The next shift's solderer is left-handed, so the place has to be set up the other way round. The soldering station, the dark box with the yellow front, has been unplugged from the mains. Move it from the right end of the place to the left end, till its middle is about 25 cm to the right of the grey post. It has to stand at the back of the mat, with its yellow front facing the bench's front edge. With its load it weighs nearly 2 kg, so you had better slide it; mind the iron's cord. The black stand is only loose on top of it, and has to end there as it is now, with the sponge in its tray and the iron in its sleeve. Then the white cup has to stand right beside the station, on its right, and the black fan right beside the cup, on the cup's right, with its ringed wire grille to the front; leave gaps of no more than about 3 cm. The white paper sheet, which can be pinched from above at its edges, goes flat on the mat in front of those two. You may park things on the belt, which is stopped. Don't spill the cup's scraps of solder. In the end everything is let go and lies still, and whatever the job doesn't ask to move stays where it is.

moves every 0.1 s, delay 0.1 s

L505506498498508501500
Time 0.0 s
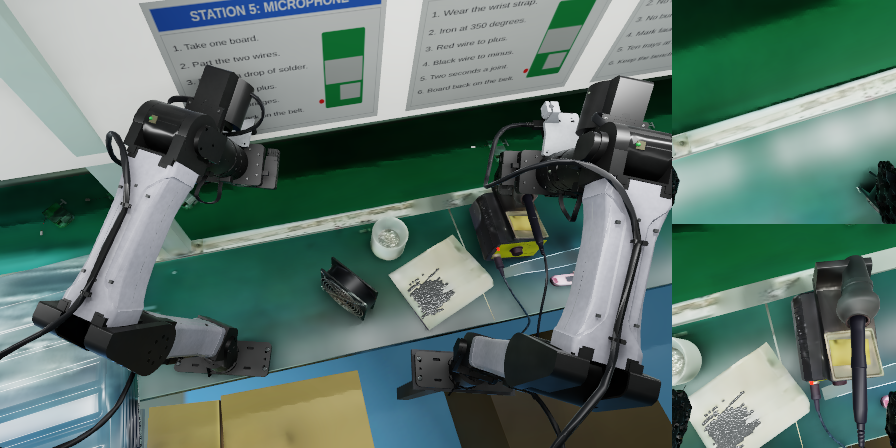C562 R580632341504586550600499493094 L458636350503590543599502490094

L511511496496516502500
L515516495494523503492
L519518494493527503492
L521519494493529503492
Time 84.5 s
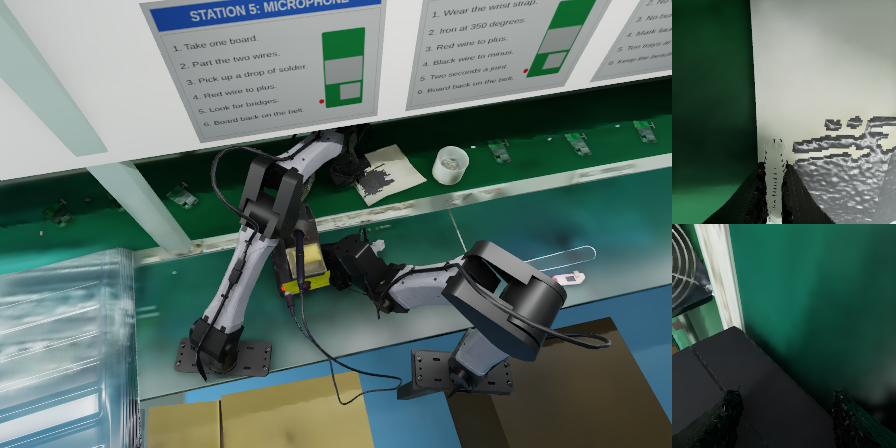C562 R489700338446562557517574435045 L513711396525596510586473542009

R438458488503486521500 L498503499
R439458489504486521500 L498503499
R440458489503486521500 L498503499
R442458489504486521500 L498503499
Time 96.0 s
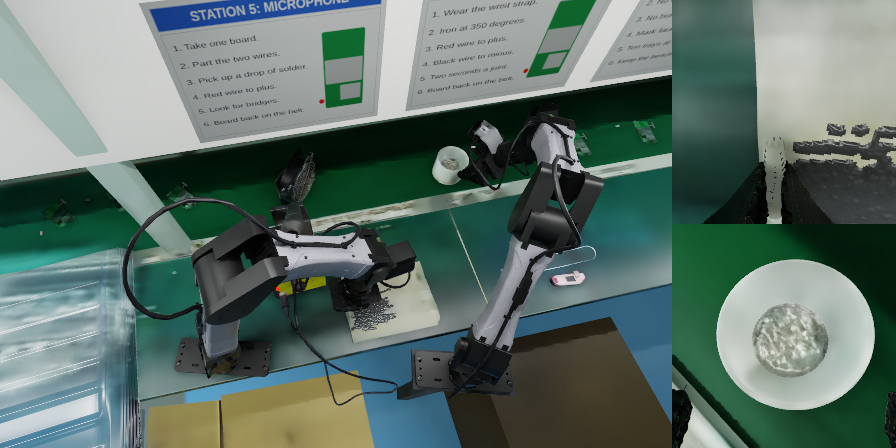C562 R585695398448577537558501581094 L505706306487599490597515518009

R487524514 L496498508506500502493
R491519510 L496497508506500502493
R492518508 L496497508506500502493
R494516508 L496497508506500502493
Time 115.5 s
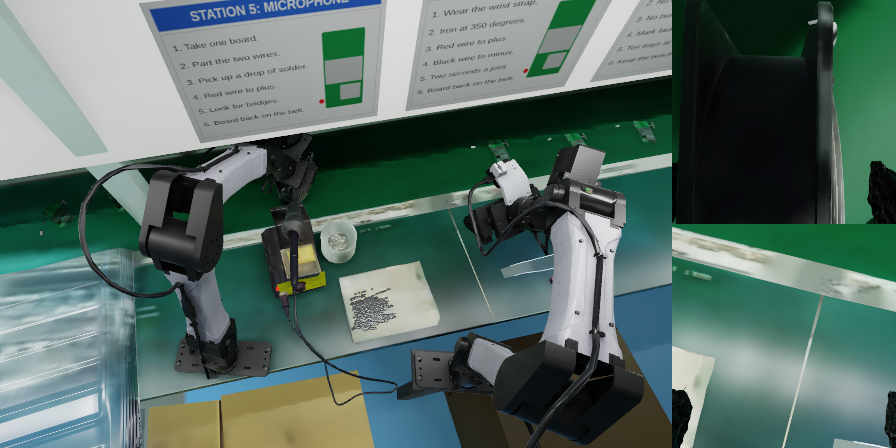C562 R573660340477584549590500544094 L475692390521588542589501455087

hold
hold
hold
L500501499499500500494
L500501499499500500494
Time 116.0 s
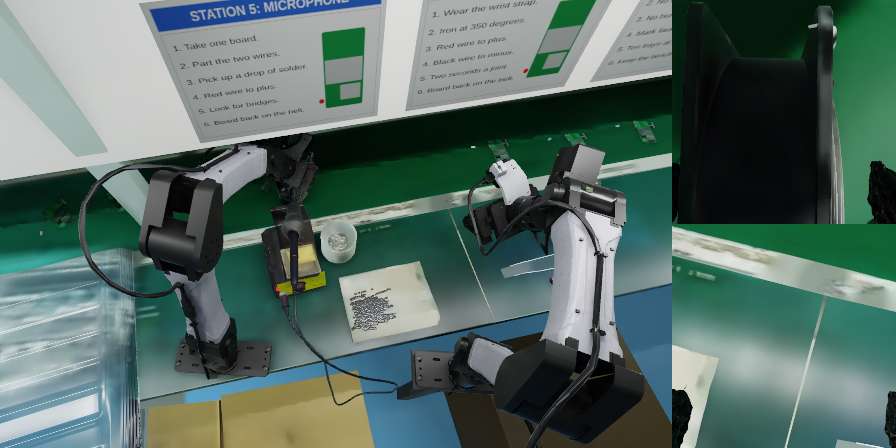C562 R572660340476584548590501544094 L475691390521588542589501455086

L500501499499500500488
L499501499499500500488
L499501499499500500488
L499501499499500500488
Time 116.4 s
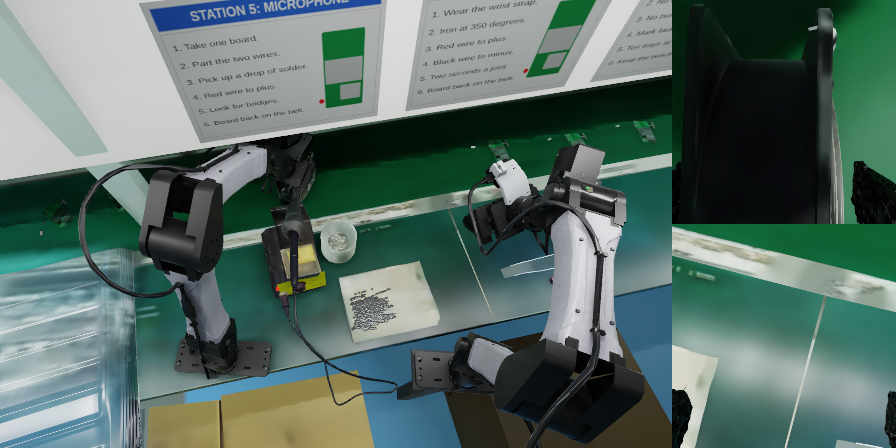C562 R572660340476584548590501544094 L475691390521588543589501455071

L499502499499500501488
L499502499499500501488
L499502498499500501488
L499502498499500500488
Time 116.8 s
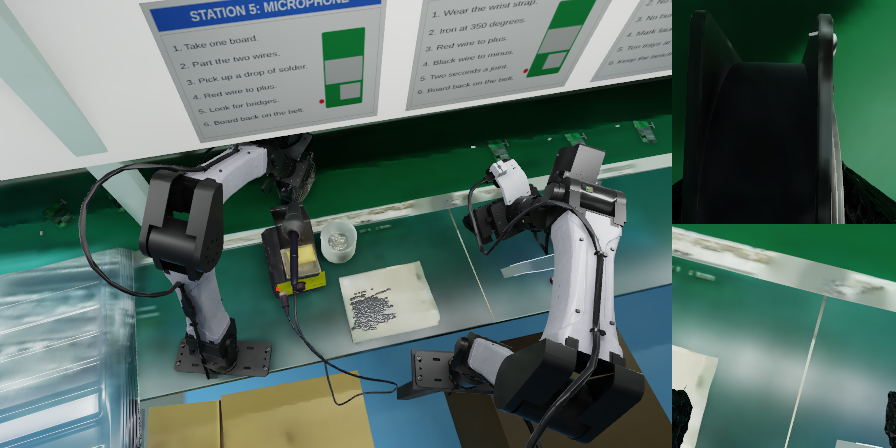C562 R572660340476584548590501544094 L475691390521588543589501455053

L499501498499500500488
L499501498499500500488
L501501497499500500488
L501502497499500500494
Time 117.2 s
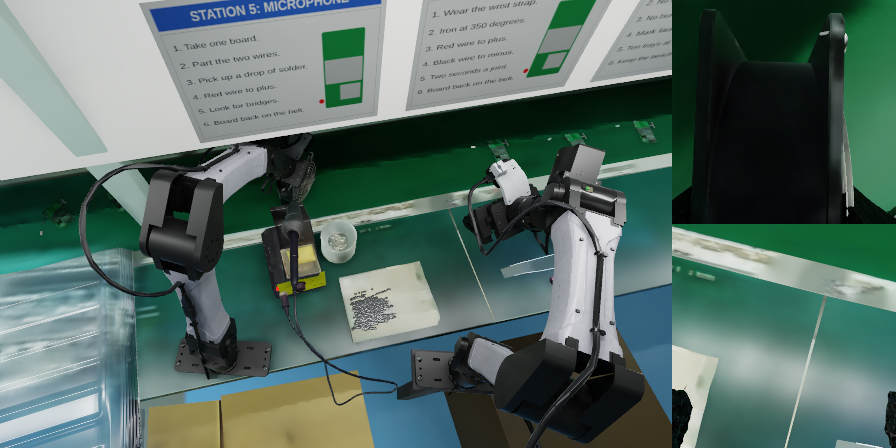C562 R572660340476584548590501544094 L474691390520588543589502455041

L500501497499500500494
L500489497499500500494
L499476497499500500504
L498463498
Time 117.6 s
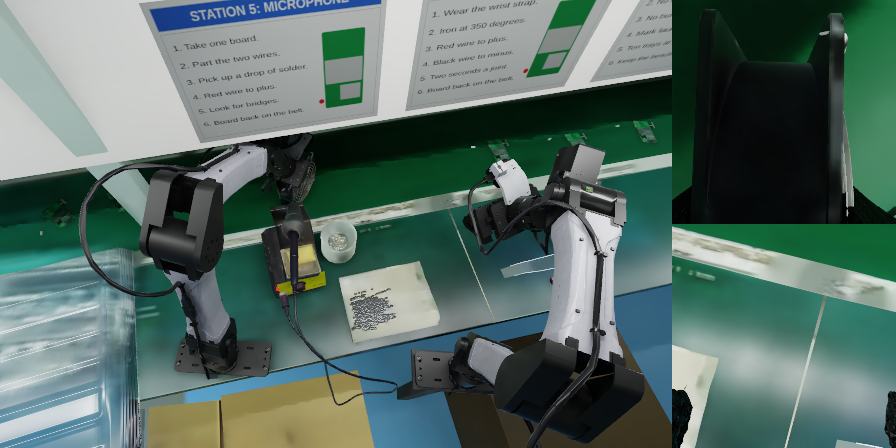C562 R572660340476584548590501544094 L474691390519589542589502455041

L499452501
L501454507506500498500
L504458513509500496500
L504464514511500496500
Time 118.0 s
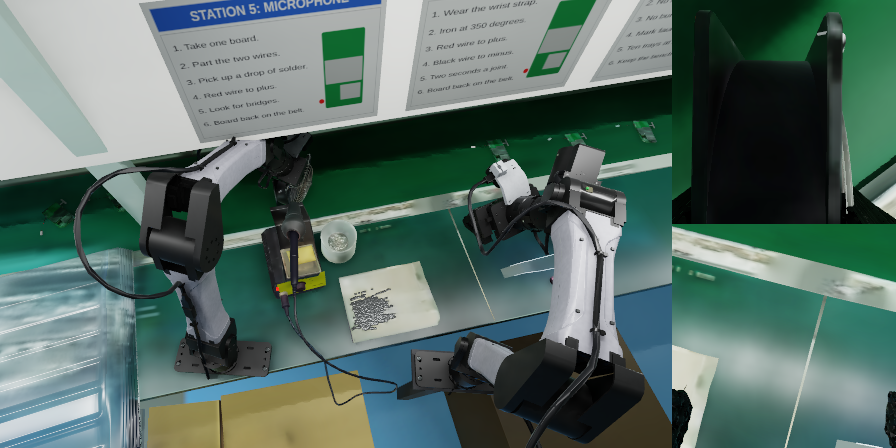C562 R572660340476584548590501544094 L473688386517593533589500455041

L505466514511501496500
L506465516512501496500
L506465517513501495500
L506466516512501495500
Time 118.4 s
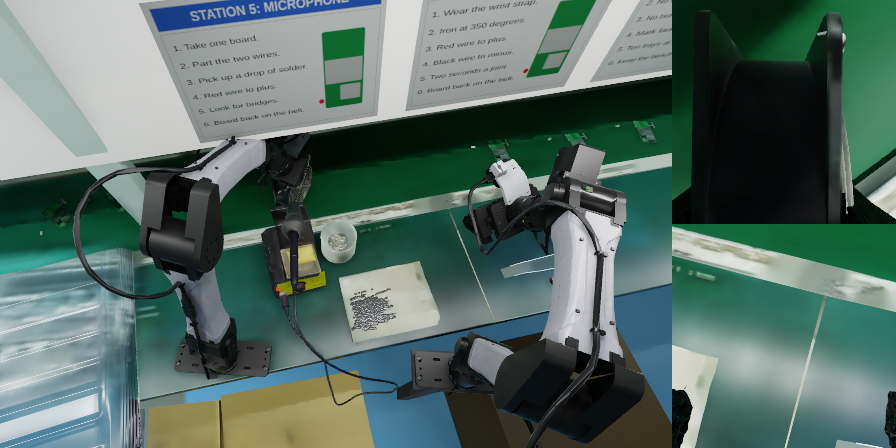C562 R572660340476584548590501544094 L473687385517593532589500455041

L505470513511501496500
L505475512510501496500
L504483510507500497500
L503493507504500498500
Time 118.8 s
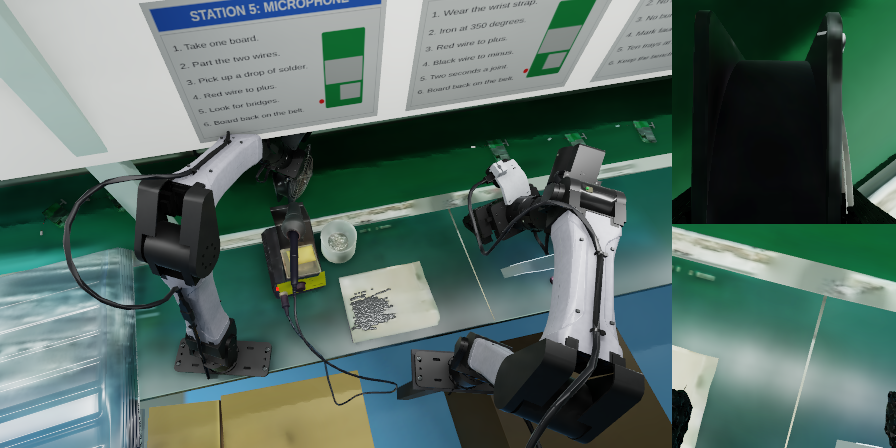C562 R572660340476584548590501544094 L473680388519590539589501455041

L501500504
L500503501
L500503500
L500503500
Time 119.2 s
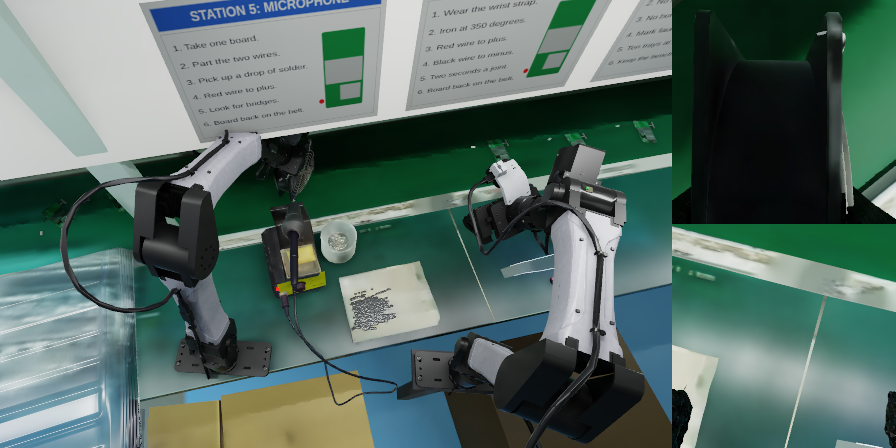C562 R572660340476584548590501544094 L474679389520588542589501455041

L499504500
L499504500
L499504499
L499504499
L499504499
L499504499
L514504497499506501500
L530504496499511500500
L541504495499515500500
L551504495499519500500
L554506494498520501500
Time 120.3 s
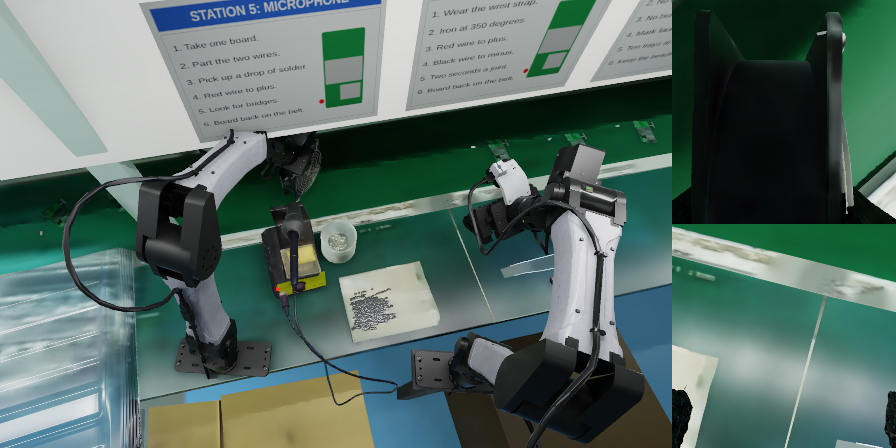C562 R572660340476584548590501544094 L480677389524588542586501449041

L550508493497520502500
L547510489496520503500
L546512484496521503500
L543513480495520503500
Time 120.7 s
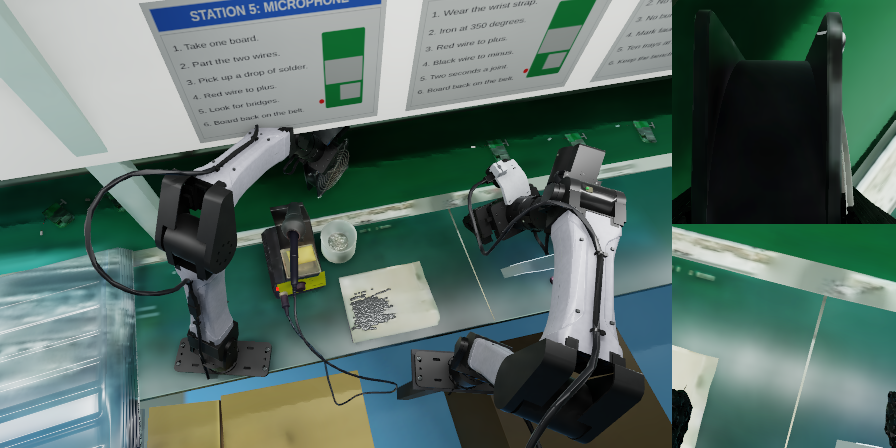C562 R572660340476584548590501544094 L496676389532586539575502434041

L543513475495520503500
L543513473495519503500
L538512473495517504500
L537512470495517504500
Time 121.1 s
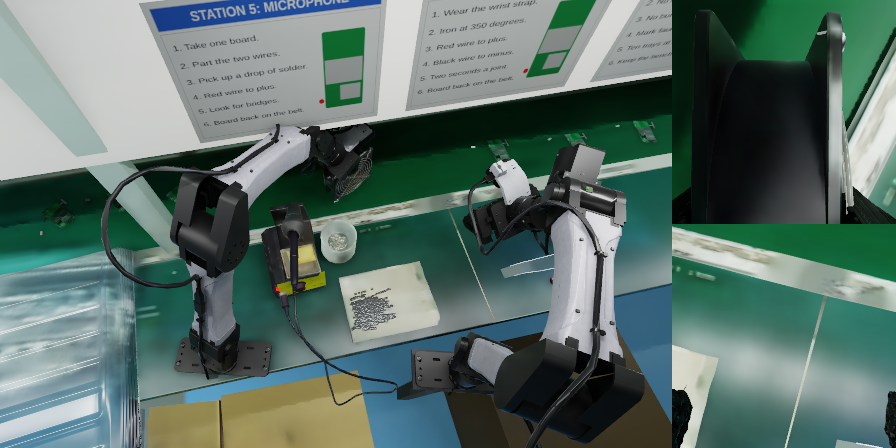C562 R572660340476584548590501544094 L509676384538586533563502422041

L535512467495518504500
L531513467495516504500
L530513462495518503500
L529513459495519503500
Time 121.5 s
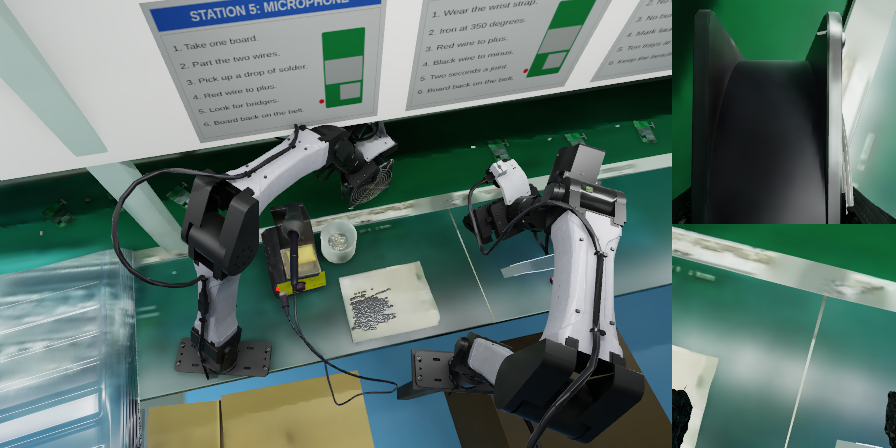C562 R572660340476584548590501544094 L520676377542586528550503414041

L525513461495518504500
L519514455495519504500
L512515453495519504500
L506515452495518504500
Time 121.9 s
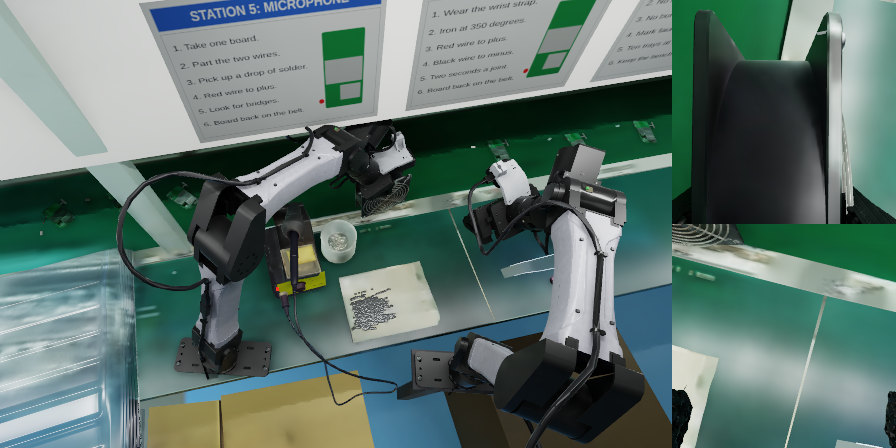C562 R572660340476584548590501544094 L528677367546586521536503407041

L502510459496514504500
L501503466498511501500
L501498471499509500500
L500499473499508499500
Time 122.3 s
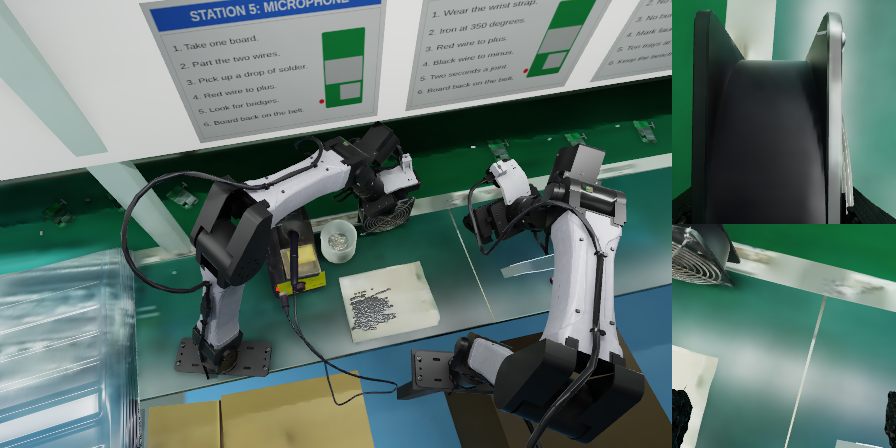C562 R572660340476584548590501544094 L529683358544589513526501403041

L502500478499507499500
L502503480499506499500
L502503482499505499500
L502503483499505499500
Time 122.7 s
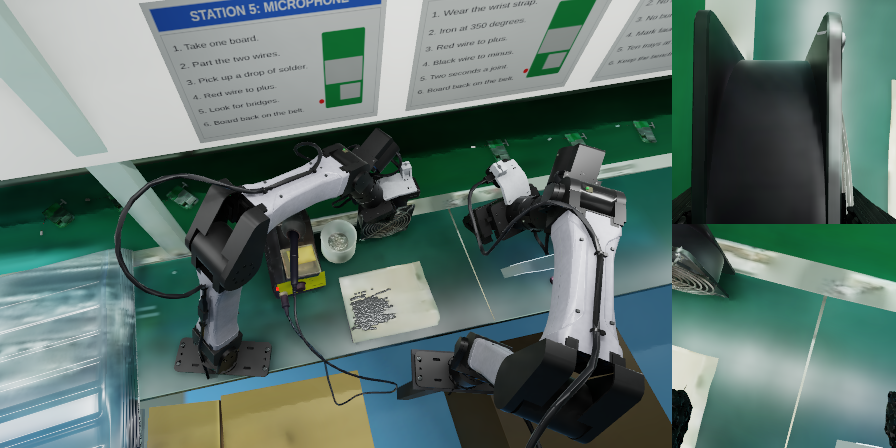C562 R572660340476584548590501544094 L529684355544589511524501403041

L502503483499504499500
L503502483499504499500
L502501484499504499500
L502501485499504499500
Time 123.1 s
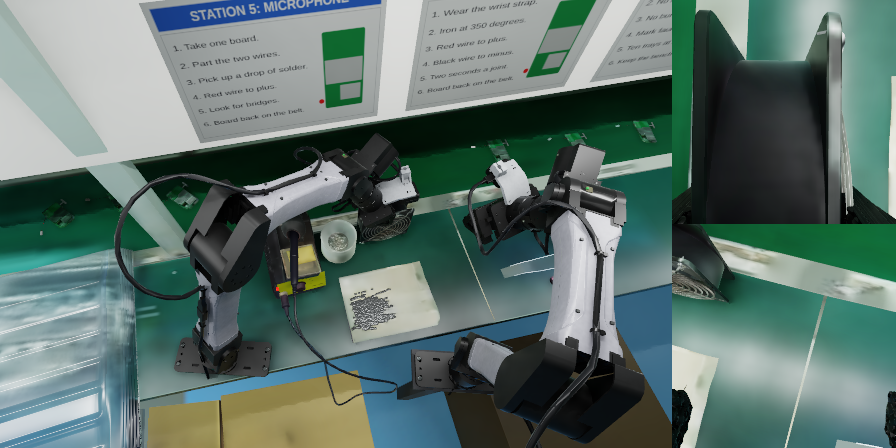C562 R572660340476584548590501544094 L529686354545589512523501403041

L502501485498504500500
L502501485498504500500
L502501485498504500500
L502501485498503500500
